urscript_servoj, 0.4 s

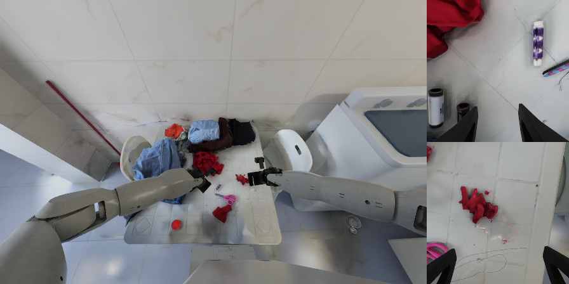R joints -46 -52 90 103 -104 -21 -49, 482 -177 153, 37 6 -93, 14 -99 -1, 89. L joints 42 42 -88 -89 69 48 -15, 468 126 69, 14 -14 -98, -70 -72 1, 43. Torso joints -135. Base. Camera 161 61 930, 59 1 -81, 0 -100 -1
servoj([-0.8055, -0.9142, 1.5708, 1.8025, -1.8201, -0.3643, -0.8487]) # right
rq_move(3) # right
servoj([0.7334, 0.7379, -1.5363, -1.5456, 1.2055, 0.8324, -0.2634]) # left
rq_move(134) # left
set_torso([-0.135])
set_base([0.000, 0.000, 0.0000])

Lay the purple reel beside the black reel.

rq_move(0) # right
servoj([0.7464, 0.6359, -1.5541, -1.5215, 1.4044, 0.8418, -0.4555]) # left
rq_move(132) # left
set_base([0.000, 0.000, -0.0006])
